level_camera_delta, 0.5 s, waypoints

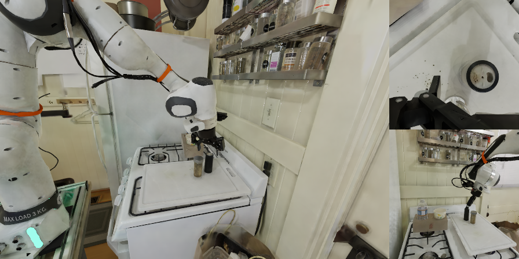R 80 321 631, 16 93 34, 90 1 -43, 87. Camera 470, 1 32 95, 100 -5 0

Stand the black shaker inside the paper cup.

R505510503500499500460
